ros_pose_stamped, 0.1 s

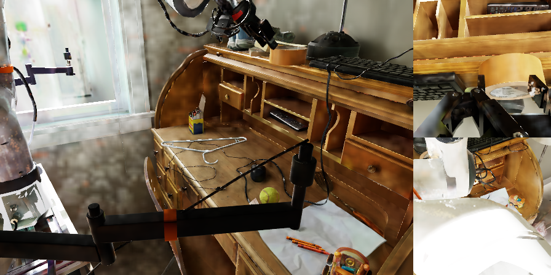R 720 -266 658, 67 -22 -71, 31 95 1, 56. Camera 11 -854 751, 57 71 -41, 78 -62 0
pose: {position: {x: 0.7202, y: -0.2663, z: 0.6583}, orientation: {x: 0.147, y: 0.912, z: -0.057, w: 0.379}}
gripper: {position: 0.0563}

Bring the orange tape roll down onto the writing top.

pose: {position: {x: 0.7346, y: -0.2803, z: 0.6668}, orientation: {x: 0.140, y: 0.908, z: -0.060, w: 0.391}}
gripper: {position: 0.0560}
